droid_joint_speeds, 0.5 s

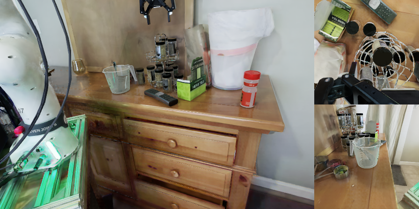R joints 3 -7 19 -113 0 107 -34, 491 199 311, 2 -2 -100, -83 55 -3, 87. Camera 214 -599 346, 25 86 -45, 94 -32 -9

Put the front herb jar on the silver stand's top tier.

[0.00, 0.01, 0.00, 0.00, 0.00, 0.00, 0.01, 0.00]
